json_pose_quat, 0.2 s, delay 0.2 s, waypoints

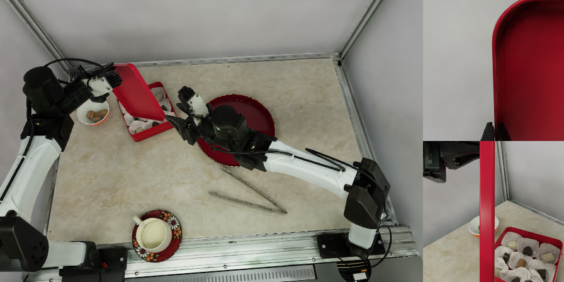R 353 113 292, 58 80 -19, 79 -60 -13, 43. L 475 280 342, 78 -60 -17, -44 -35 -83, 2. Camera -10 37 927, 40 -2 -92, -6 -100 0
{"right": {"position": [0.353, 0.113, 0.292], "rotation": [0.328, -0.708, -0.302, -0.547], "gripper": 0.043}, "left": {"position": [0.475, 0.280, 0.342], "rotation": [0.112, -0.518, 0.560, -0.636], "gripper": 0.002}}

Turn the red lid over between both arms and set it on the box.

{"right": {"position": [0.356, 0.122, 0.299], "rotation": [0.335, -0.703, -0.297, -0.553], "gripper": 0.044}, "left": {"position": [0.476, 0.280, 0.349], "rotation": [0.116, -0.507, 0.558, -0.647], "gripper": 0.000}}
